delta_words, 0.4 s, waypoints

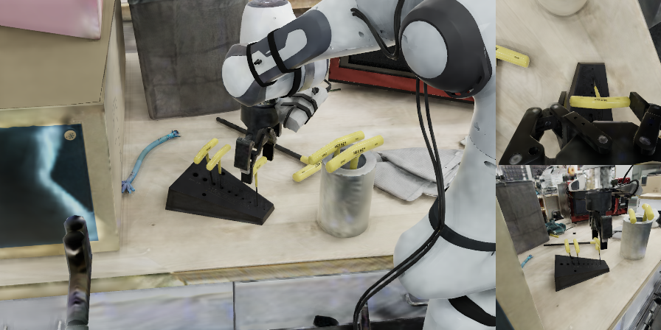R 18 896 1133, -4 100 -7, -45 -8 -89, 87. Camera 996, 0 61 79, 100 0 0

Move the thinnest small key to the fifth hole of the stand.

R up 3 near 1 tipaway 0 open 1
